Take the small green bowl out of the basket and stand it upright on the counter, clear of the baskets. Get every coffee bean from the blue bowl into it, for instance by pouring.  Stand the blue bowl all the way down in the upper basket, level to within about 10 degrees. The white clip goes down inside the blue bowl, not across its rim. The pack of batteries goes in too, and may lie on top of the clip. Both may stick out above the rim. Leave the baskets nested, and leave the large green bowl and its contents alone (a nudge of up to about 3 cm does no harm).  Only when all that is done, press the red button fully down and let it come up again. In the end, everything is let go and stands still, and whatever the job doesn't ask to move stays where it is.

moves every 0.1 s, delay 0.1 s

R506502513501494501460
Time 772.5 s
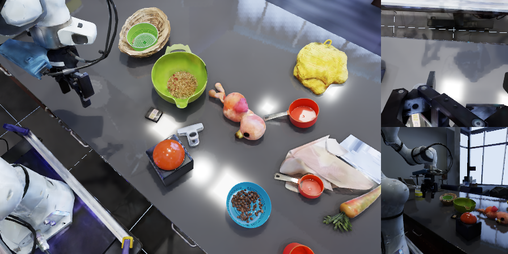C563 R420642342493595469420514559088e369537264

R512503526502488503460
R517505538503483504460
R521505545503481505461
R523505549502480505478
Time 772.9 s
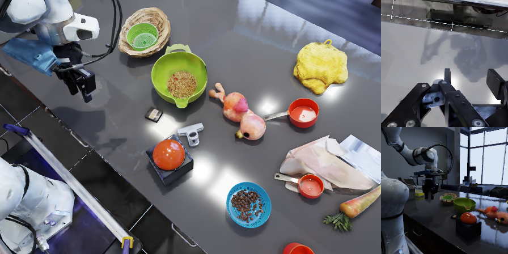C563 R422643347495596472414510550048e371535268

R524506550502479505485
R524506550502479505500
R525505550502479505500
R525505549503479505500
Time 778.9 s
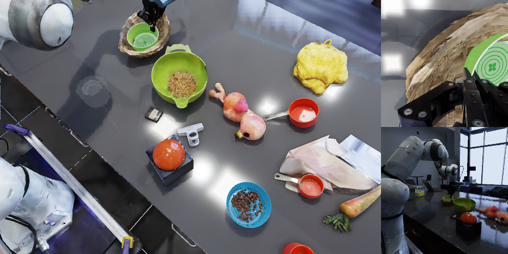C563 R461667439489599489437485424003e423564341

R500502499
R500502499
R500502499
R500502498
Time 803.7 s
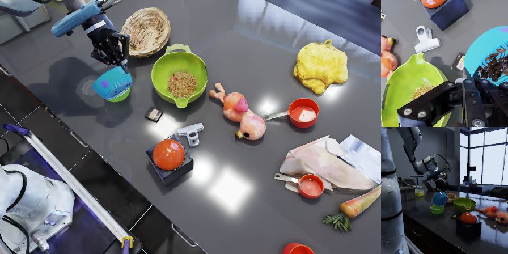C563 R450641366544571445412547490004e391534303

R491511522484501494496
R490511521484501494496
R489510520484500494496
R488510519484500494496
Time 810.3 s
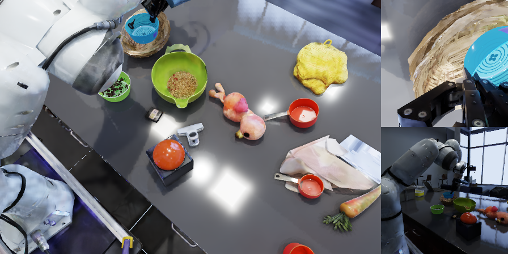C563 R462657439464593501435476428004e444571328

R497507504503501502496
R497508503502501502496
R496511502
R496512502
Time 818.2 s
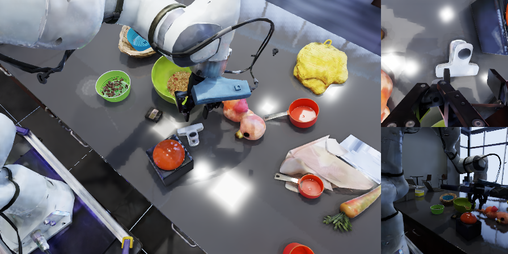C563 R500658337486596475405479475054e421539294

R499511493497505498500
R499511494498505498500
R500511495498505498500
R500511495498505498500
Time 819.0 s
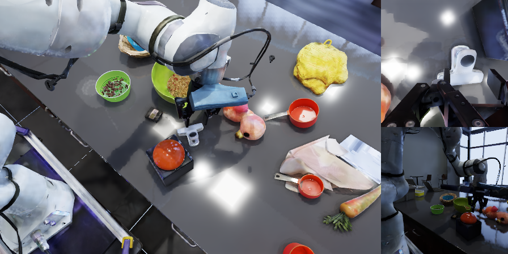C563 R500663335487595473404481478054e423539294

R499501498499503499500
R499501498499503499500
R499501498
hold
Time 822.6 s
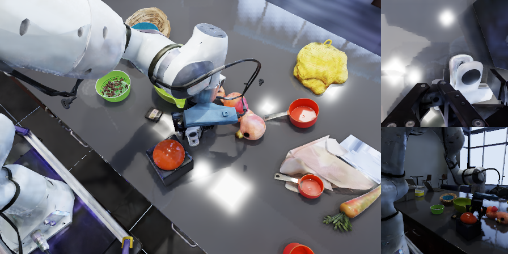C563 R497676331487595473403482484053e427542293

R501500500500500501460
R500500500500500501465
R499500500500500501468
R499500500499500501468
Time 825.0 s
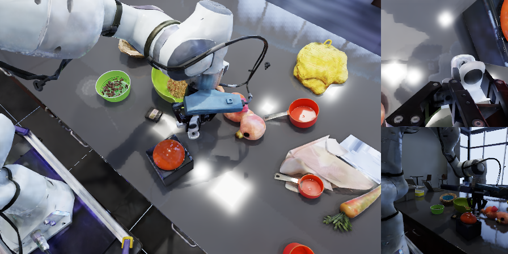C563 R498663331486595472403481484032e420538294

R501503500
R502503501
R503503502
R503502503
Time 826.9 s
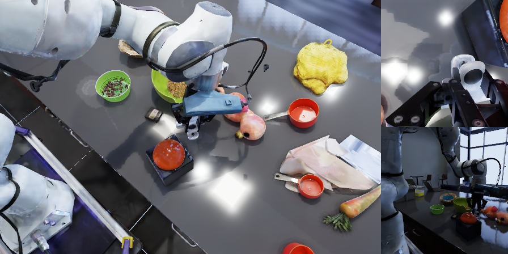C563 R498663331486595473403481485032e419538294

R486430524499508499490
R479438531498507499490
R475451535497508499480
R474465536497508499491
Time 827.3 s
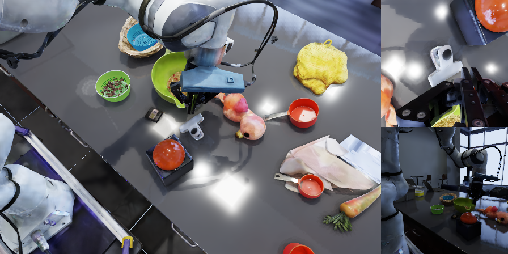C563 R496647339483596476402481491004e414536296

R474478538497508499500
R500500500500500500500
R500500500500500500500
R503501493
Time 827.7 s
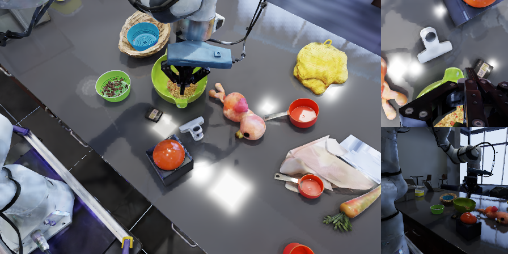C563 R491641348484596477402482494000e411535297

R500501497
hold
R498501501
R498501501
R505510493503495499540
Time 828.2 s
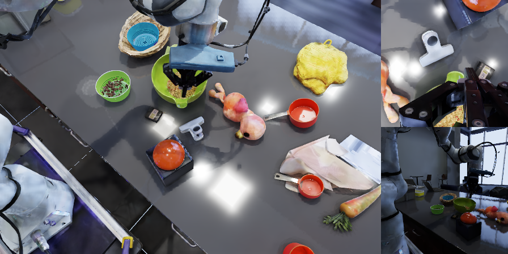C563 R492641347483596477402482495000e411536297

R512519485507489498540
R516528476509485497540
R517532470511484496538
R514535469511483496525
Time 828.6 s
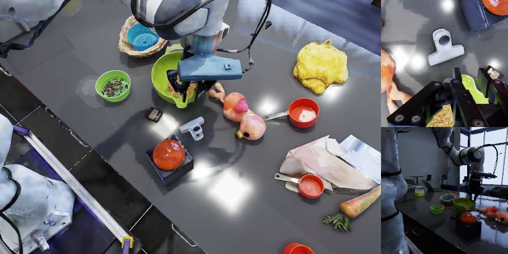C563 R497647345487598482403484482035e411536296

R511535471511482496512
R505538479510484496500
R499540487508486496500
R496540493507488497500
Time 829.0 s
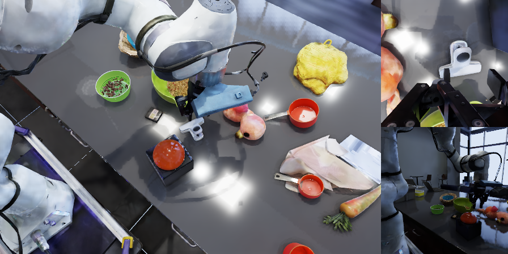C563 R503658338493600493407491464054e413536294

R494531497505492498500
R495526497503495499500
R496522497
R497520497
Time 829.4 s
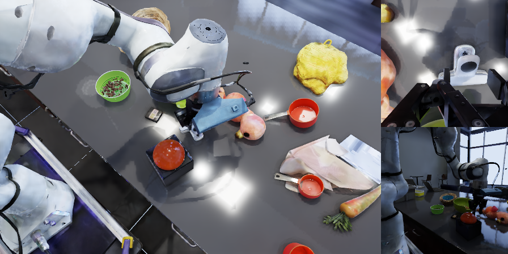C563 R502668337496600498410495456054e416537294

R497518496
R498516495
R498515495
R498513494
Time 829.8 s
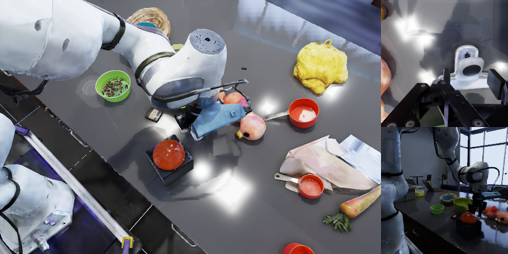C563 R501672338495600500410495456054e419538293

R498513494
R498513494497498499500
R498511494497499499500
R498508495
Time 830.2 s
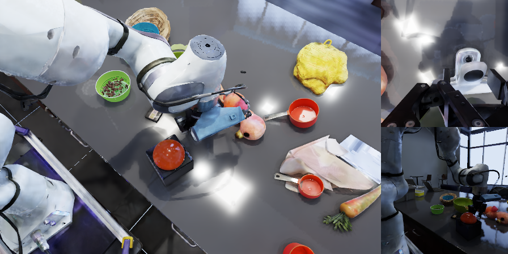C563 R501675337495600500411495456054e421539293

R498506496
R499504496
R499503496
R499502496
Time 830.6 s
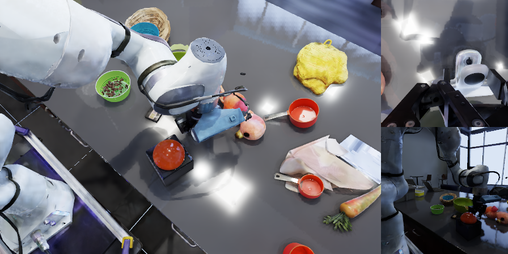C563 R501676337494600500411495455054e422539293

R499502496
R498502497
R498502499
R498501499
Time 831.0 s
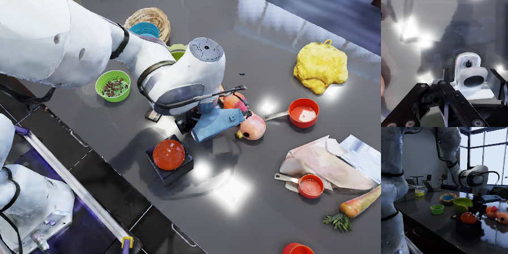C563 R501677336496600498411495455054e422539293

hold
hold
hold
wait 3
R500499500500500500460
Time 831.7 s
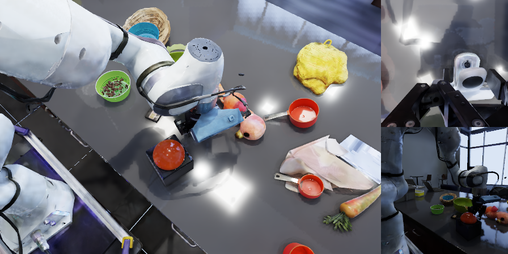C563 R501677336496600498411495455054e422539293

R500499500500500500460
R500499500500500500460
R500499500500500500465
R500499500500500500467
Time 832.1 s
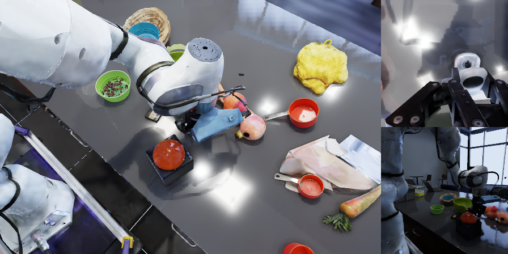C563 R501677336496600498411495455033e422539293

R500499500500500500467
R500499500500500500467
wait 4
R500487500
R500474500
R499462500
R498453501
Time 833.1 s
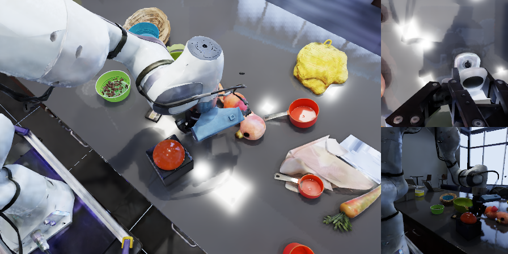C563 R502675336497600497410496456033e420538293

R497462502
R496475503502498502490
R495488503502498502490
R495497504503498503490
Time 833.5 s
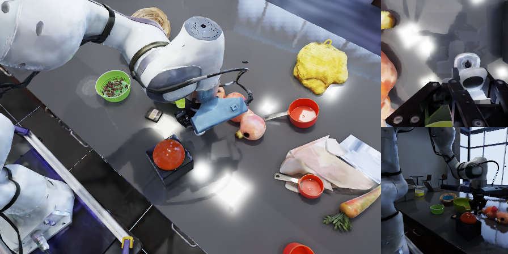C563 R502665335499600495410497457033e413536294

R495500504503499504490
R495500504503499504490
R497500503502499503490
R499499502
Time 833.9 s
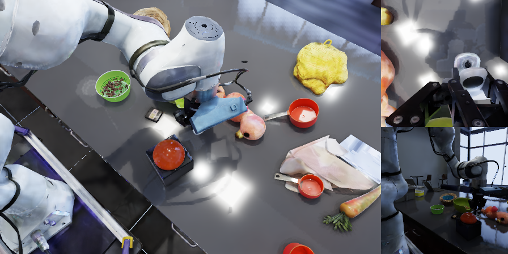C563 R501665336497600497410496456033e412536294

hold
R502499501
R502499500
R502499500
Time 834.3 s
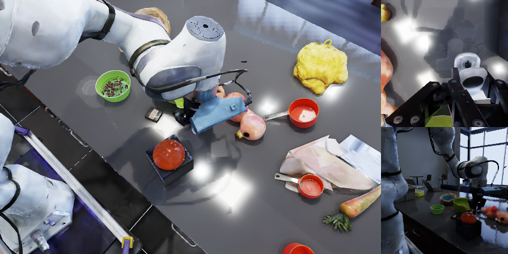C563 R500665336496600497411495455033e412536294

hold
hold
hold
hold
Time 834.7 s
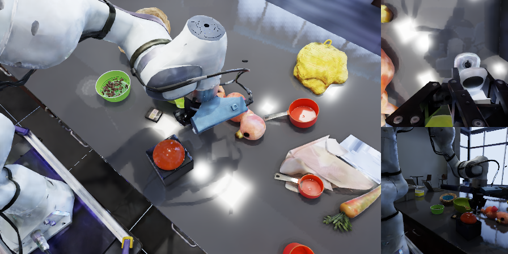C563 R501664336496600498411495455033e412535294

R501480500
R502459499
R498443507500501499490
R493434514499503498490
R483450525499506497490
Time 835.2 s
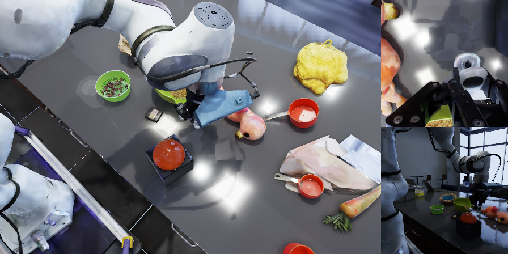C563 R502655338493600499410494456033e409535294

R477470534498508497490
R474488538498510498490
R473499540498511499490
R474503540499511499490
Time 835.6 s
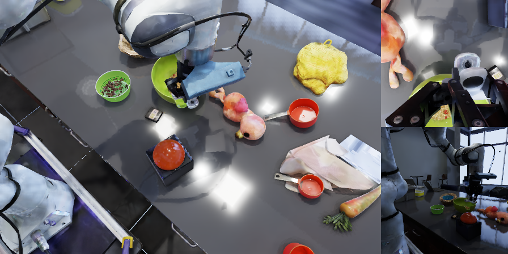C563 R496645348495600499408495460033e401533296

R476503538499511499490
R477504538499512499490
R478504540499512499490
R479504541500512499490
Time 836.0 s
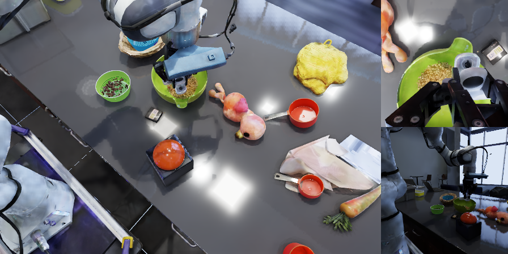C563 R488645360494600499405494469033e400533298

R480505543500512499490
R482505545500512499490
R484505546501511499490
R485506547501511499490
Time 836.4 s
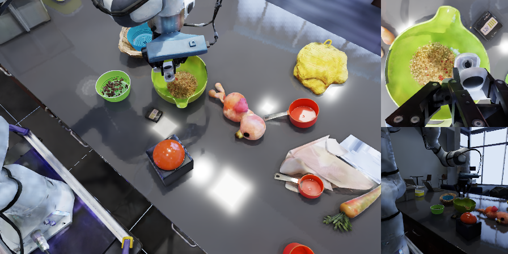C563 R479645372494600498403494478033e400534299

R486507547500511498490
R486507546500511498490
R487507546499511498490
R488507546499511497490
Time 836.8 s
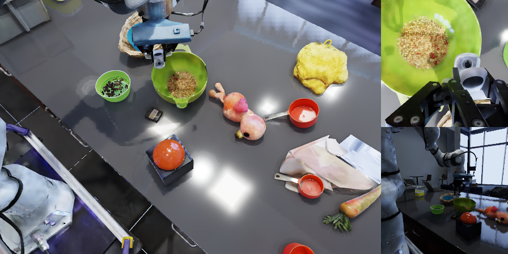C563 R471646385493600500401493487033e402534301

R489507546499510497490
R488508547499510497490
R488508548499510497490
R488508548500511498490
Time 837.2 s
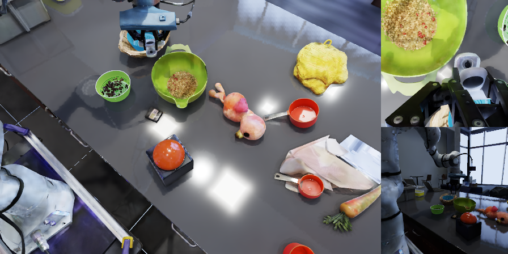C563 R464646397493600500400493496033e407536304

R487508548500511498490
R487508548499511498490
R487509547499510497490
R492508535499507498490
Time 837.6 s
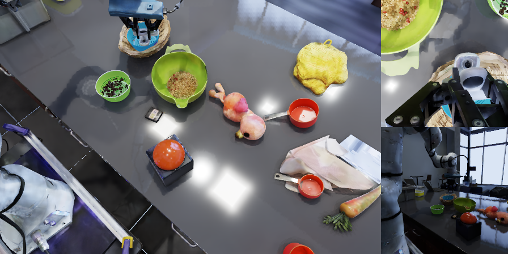C563 R458647410493600501400493506033e412538308

R494509530499507498490
R497509526498507497490
R497508525498507497490
R497508522498506497490
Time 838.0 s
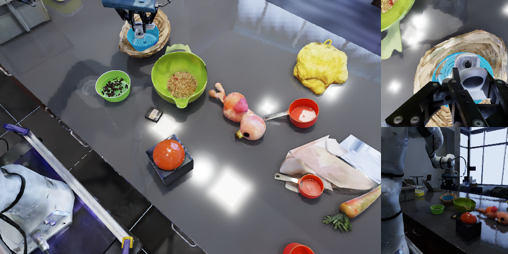C563 R453648418493600502401492511033e416541311

R499511518498505497490
R502514512498505497490
R504516509498504497490
R504516508498504496490
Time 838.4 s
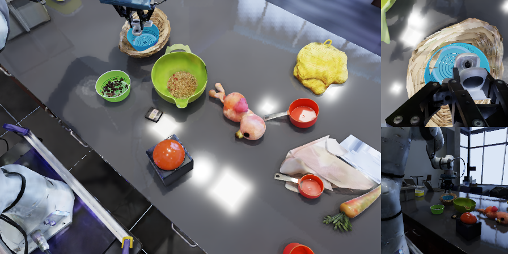C563 R451649422492600502401492515033e418543314

R504516509498504496490
R503515510499504496490
R503515511499504496490
R505512510500503496490
